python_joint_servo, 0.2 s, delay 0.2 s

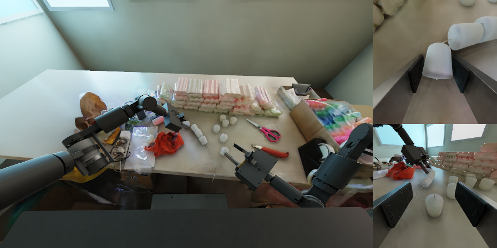R joints -33 55 104 106 -77 -95 -40, 396 -205 82, 76 63 -17, 64 -77 0, 62. L joints -137 -98 145 -52 -57 56 38, 605 15 21, 14 -63 -77, -97 -23 1, 39. Torso joints 496. Base. Head 0 52. Camera 150 1 613, 61 1 -79, -1 -100 -2
right.servo_j([-0.578, 0.953, 1.820, 1.844, -1.350, -1.665, -0.699])
right.gripper.move(0.062)
left.servo_j([-2.395, -1.711, 2.529, -0.911, -0.988, 0.972, 0.661])
left.gripper.move(0.039)
torso.move(0.496)
base.move(0.000, 0.000, 0.000)
head.move(0.000, 0.906)

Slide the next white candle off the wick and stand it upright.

right.servo_j([-0.413, 0.930, 1.775, 1.891, -1.351, -1.481, -0.649])
left.servo_j([-2.396, -1.706, 2.528, -0.911, -0.987, 0.974, 0.657])
left.gripper.move(0.035)
